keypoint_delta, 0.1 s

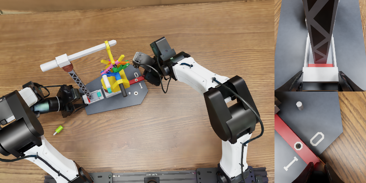R 2 862 369, -48 86 19, 39 1 92, 15. L -251 877 268, 77 55 31, 37 0 -93, 42. Camera 900, -3 94 33, 100 4 0

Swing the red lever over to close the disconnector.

R522503504508500517498500489 L515493513490492537522492459
